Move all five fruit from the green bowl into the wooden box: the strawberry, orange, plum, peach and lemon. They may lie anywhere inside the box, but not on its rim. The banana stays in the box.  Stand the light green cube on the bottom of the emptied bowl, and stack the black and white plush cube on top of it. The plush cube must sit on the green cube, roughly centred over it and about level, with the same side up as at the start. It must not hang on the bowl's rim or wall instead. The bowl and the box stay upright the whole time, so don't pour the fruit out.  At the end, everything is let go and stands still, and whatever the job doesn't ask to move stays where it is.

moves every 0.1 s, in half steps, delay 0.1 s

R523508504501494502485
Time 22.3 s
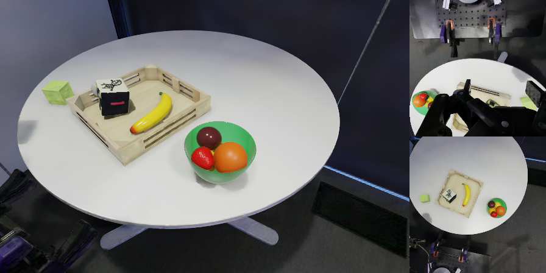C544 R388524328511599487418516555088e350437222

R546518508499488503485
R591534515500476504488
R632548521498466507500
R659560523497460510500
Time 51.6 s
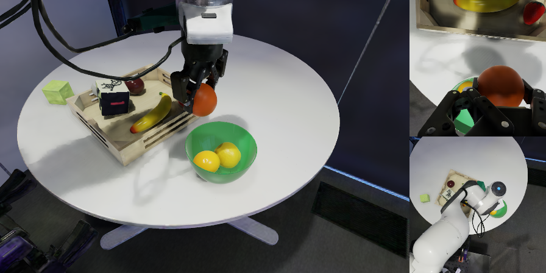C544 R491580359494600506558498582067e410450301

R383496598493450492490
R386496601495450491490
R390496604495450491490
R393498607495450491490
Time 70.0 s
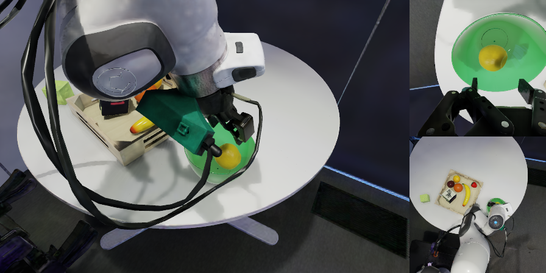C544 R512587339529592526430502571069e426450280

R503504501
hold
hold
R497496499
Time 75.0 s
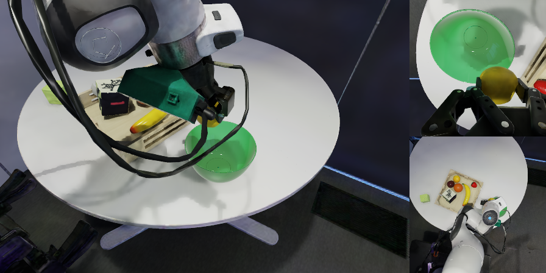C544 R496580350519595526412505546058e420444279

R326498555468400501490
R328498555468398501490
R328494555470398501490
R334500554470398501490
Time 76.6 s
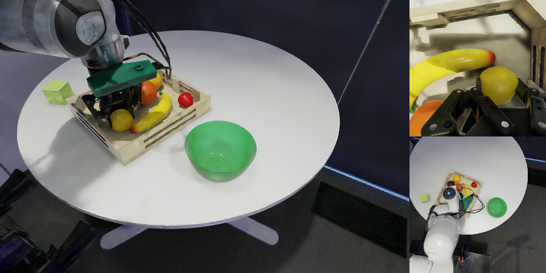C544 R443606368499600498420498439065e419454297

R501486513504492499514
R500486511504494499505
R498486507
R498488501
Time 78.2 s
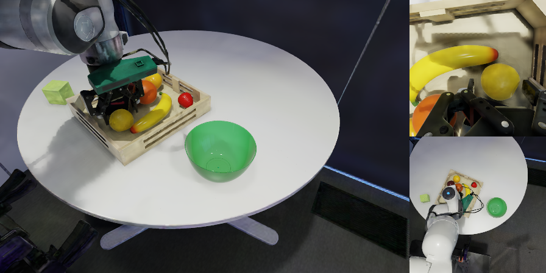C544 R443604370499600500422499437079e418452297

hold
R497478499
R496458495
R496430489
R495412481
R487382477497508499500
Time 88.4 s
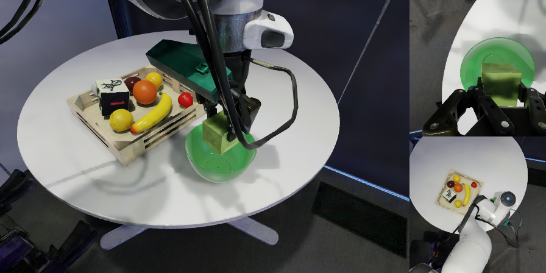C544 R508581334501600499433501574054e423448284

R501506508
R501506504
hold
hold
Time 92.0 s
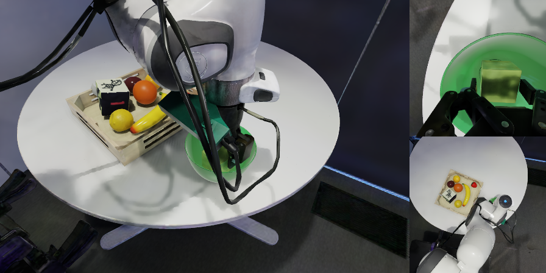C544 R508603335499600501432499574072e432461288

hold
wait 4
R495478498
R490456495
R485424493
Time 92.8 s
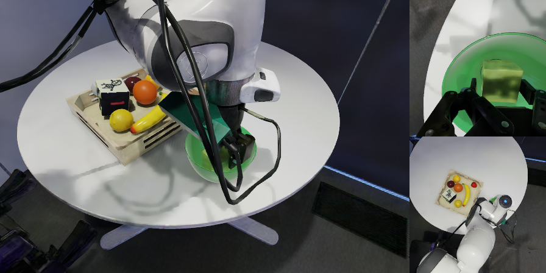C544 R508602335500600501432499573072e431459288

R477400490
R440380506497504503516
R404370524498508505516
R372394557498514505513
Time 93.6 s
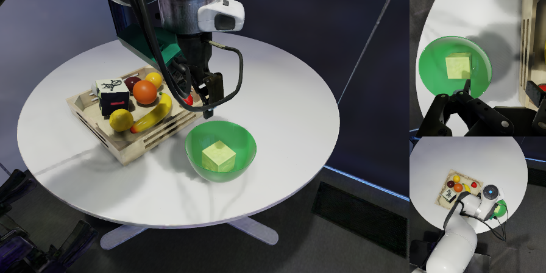C544 R488580354502600502438500579088e415445289

R333484578496520506500
R339482576497520503500
R340480576497520503500
R342480575497520503500
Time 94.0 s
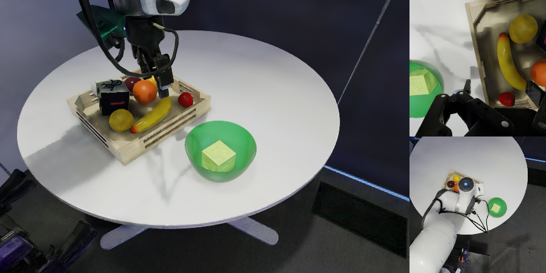C544 R465579370501600502446499584088e406443294

R343482577496520501500
R353496575496520501500
R361510572496518501500
R398526552496514501500
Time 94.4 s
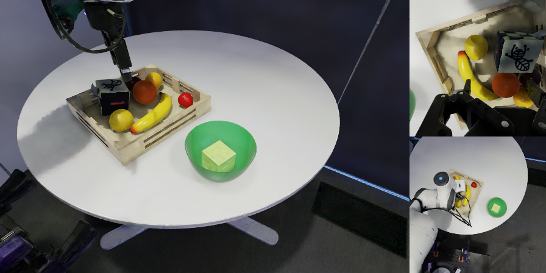C544 R442578385501600502453499588088e399443298

R434540536496508501500
R471546513497506503500
R492546501
R501532497
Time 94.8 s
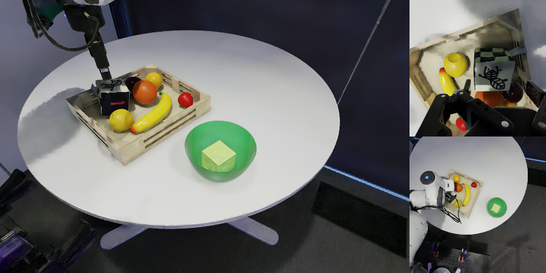C544 R433584389500600501455500589088e397445302

R504518499
R504506500
hold
hold
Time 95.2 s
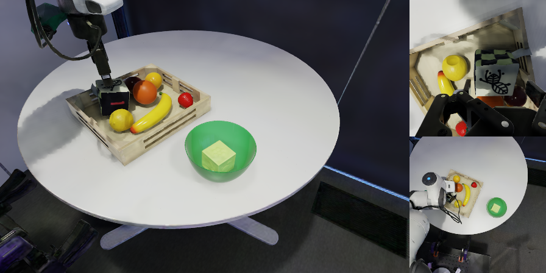C544 R433586389500600501456500590088e398446303

hold
R496502500
R494502500
R494502500
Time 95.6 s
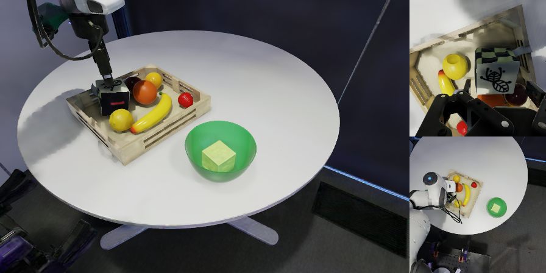C544 R434586389500600501457499590088e398446303

hold
hold
hold
hold
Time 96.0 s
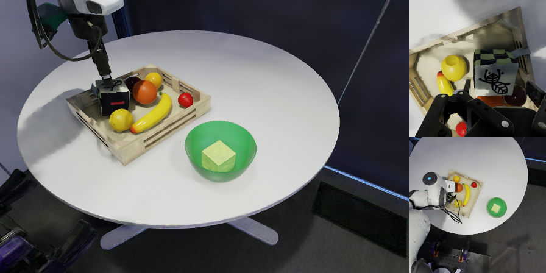C544 R433586389500600501457499590088e399447304

R500518500
R501538502499498498500
R501560504
R502576506
R502572506
R501564502
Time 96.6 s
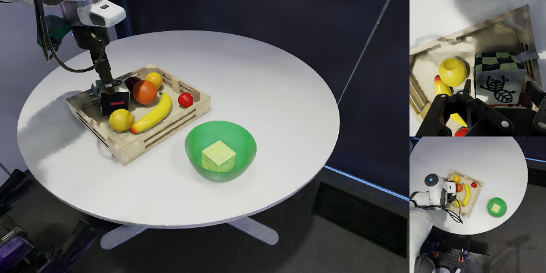C544 R433595388499600499456500590088e401450307

R503540503
R506518504
R508504505
R508498505
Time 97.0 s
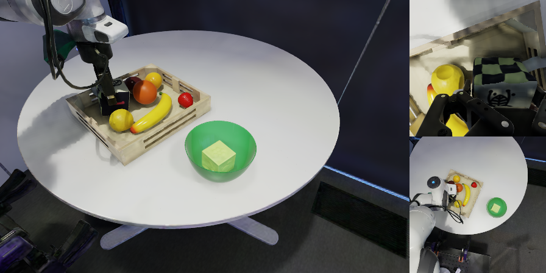C544 R432600388499600500456500590088e402453310

R507498502
hold
R497500499500498500460
R497500499500498500460
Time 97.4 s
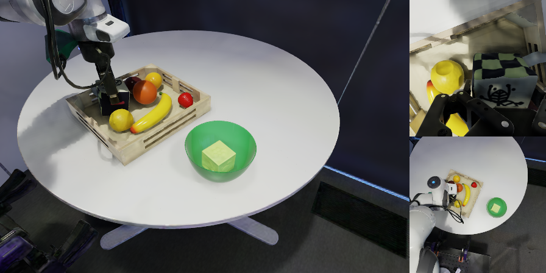C544 R433600389500600501456500590084e402453310

R497500497500498500460
R499500496500500500460
R499500496500500500460
R499500496500500500460
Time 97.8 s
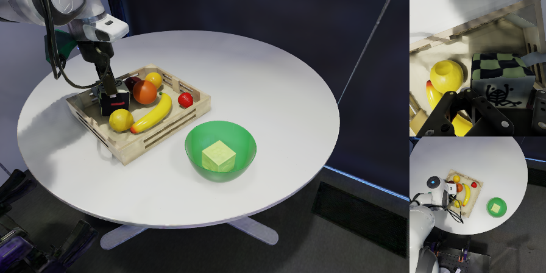C544 R433600389500600501456500590073e402453310

R499500496501500502460
hold
hold
hold
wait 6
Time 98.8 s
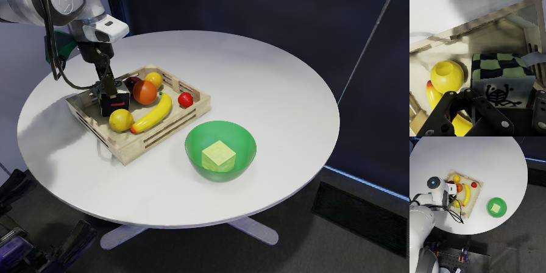C544 R433600388500600501456500590073e402453310

R496474495
R493452492
R491420486
R487396483
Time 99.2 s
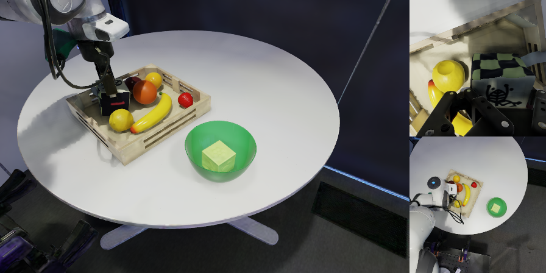C544 R434598388500600502456499590073e401452308

R504366464
R521348449
R567368430
R605398417
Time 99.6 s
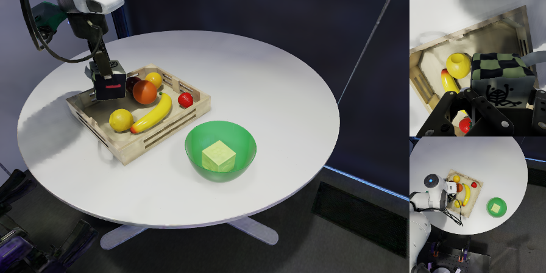C544 R438579385500600503456498590073e398443299

R632438403
R644470396494498502490
R643486392494498502490
R637492394494498502490
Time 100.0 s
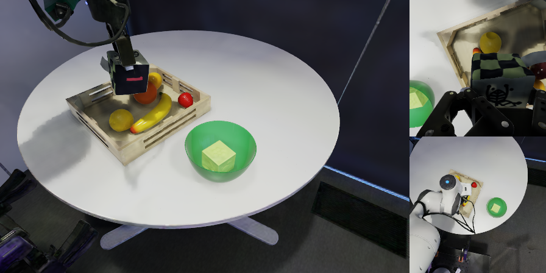C544 R460571369501600502456498590073e400438290

R634488398
R636486401
R639486404
R645486409
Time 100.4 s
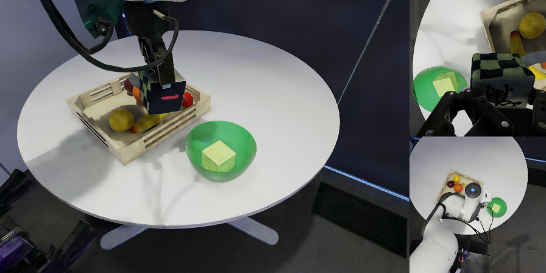C544 R478571354502600502456499590073e405438285

R647500414
R648514422498498505490
R619532448496498506490
R592546472496498506490
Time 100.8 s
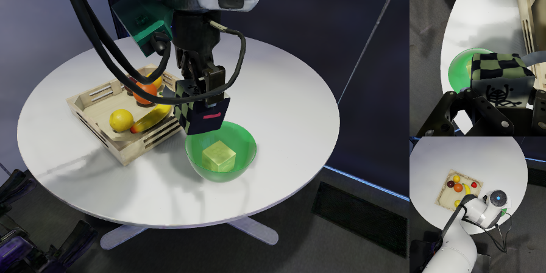C544 R501570336502600502456499590073e413441283

R552548495496498506490
R524544508
R512528515
R513512517
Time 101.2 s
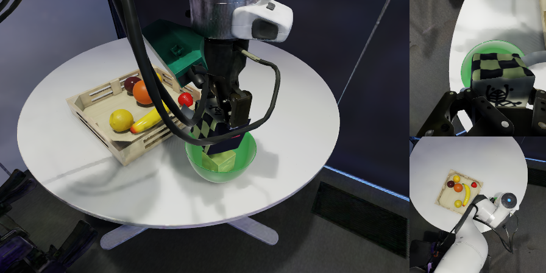C544 R505577333500600500456499590073e418445284

R515502518
R516498520
R515498518
R515500518
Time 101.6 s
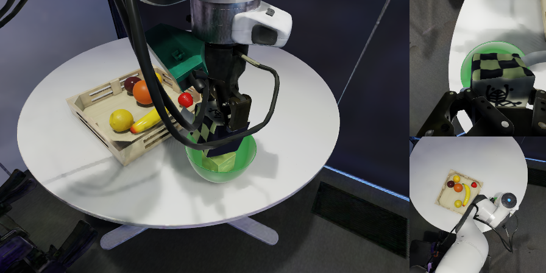C544 R506577333500600501456499590073e419446284

R510502515
R506504511
R501504504
hold
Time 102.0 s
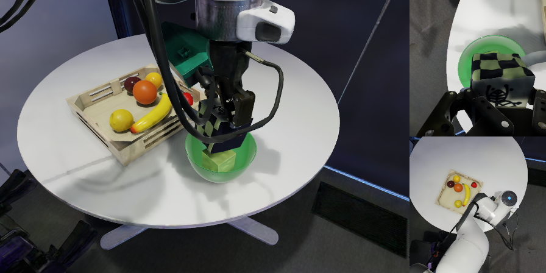C544 R507577335500600501455499589073e420447285

R500498496
R500496494
R498496494
R499496496
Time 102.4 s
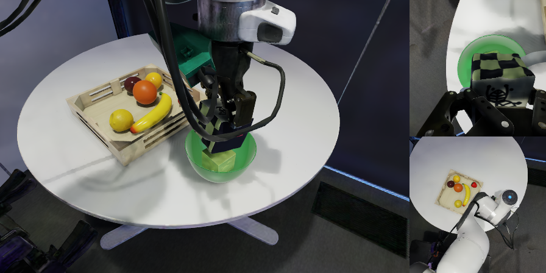C544 R508578335499600500455499589073e420448285

R497498497
R497498499
R496498500
R497498499
R503516503
R512536508
R507548506
R505556502
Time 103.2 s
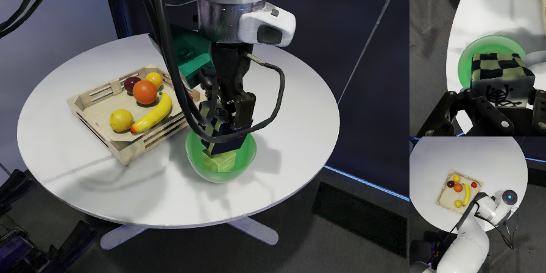C544 R507580335498600500455500589073e421448286

R508546503
R511530507502500495490
R514516508504500494490
R514508510504500494490
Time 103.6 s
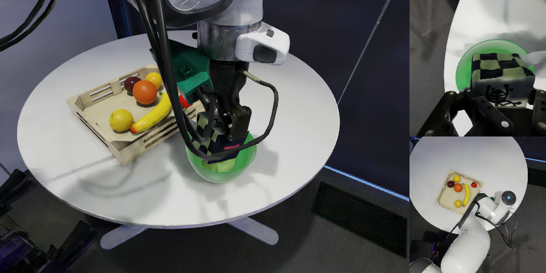C544 R506584334497600499455500589073e423450287

R514506508504500494490
R514506508504500494490
R511508507502500495515
R505508502501500497515
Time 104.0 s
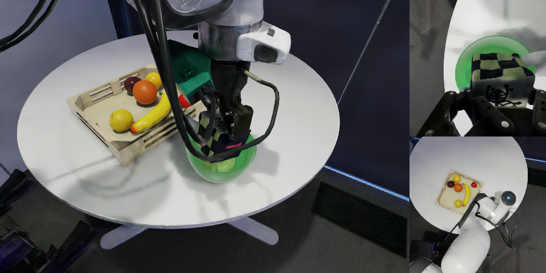C544 R508584335499600500455500589073e423451287

R501506502500500500515
R500502500500500500509
hold
hold
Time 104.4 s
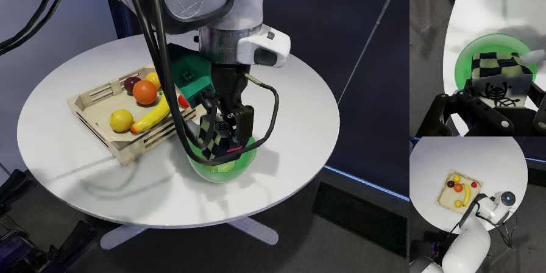C544 R508585335500600500455500589088e423451287

hold
R496480500
R492460497
R487434494
R481410490
R464388479
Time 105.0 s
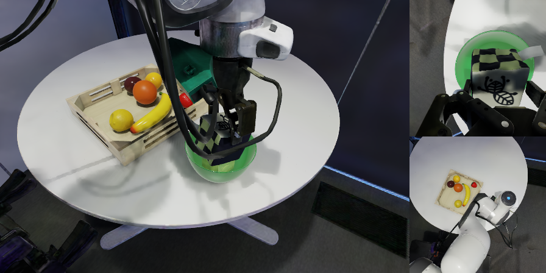C544 R509580336502600502455499589088e421448286

R449376468
R447386467
R450402465495500504500
R458438469495500504500
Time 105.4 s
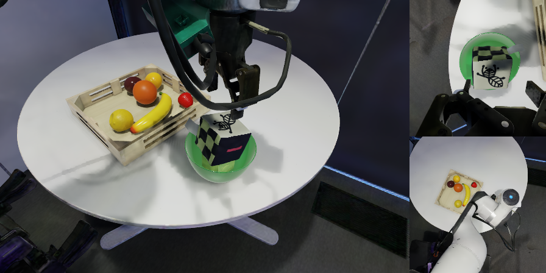C544 R507564336502600503455498589088e415442282

R466468472495500504500
R471488475495500504500
R474498478493500505500
R477498479493500505500
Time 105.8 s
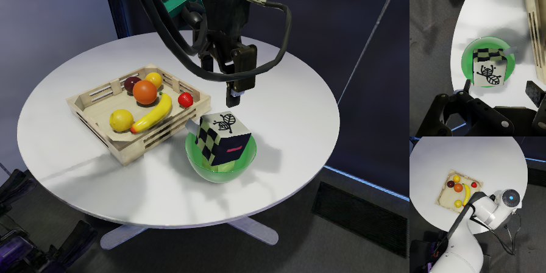C544 R505561335501600503455498589088e412439280

R480494480495500504500
R485492482
R488492485
R492492490
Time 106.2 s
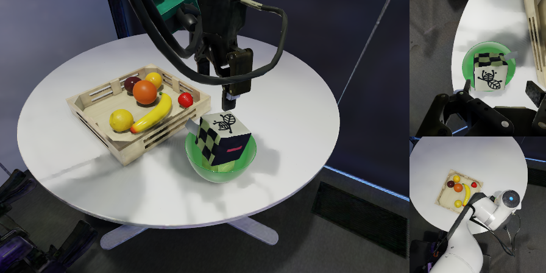C544 R503561333499600501456498590088e411439279

R496496495
hold
hold
R503504501
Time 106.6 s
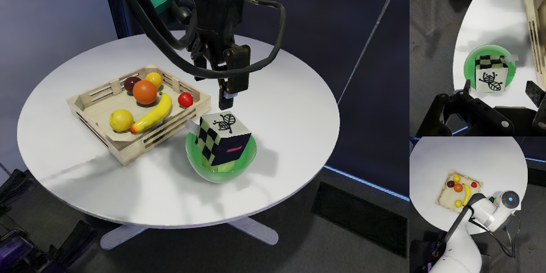C544 R502560332500600501455499589088e410438279

R503504501
R503502503
R503502503
R503502503
R505502502
R505502502
R505502502
R503502503
R503502503
R503502503
R503502503
R503502503
R505502502
R505502502
R505500502
R505500502
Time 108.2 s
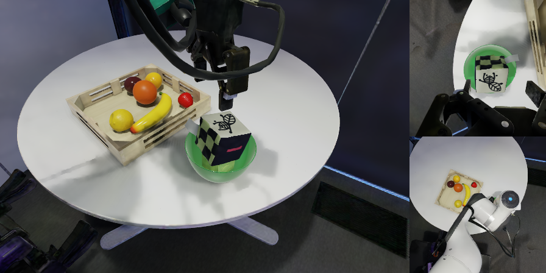C544 R502560332499600500455499589088e410438279

done
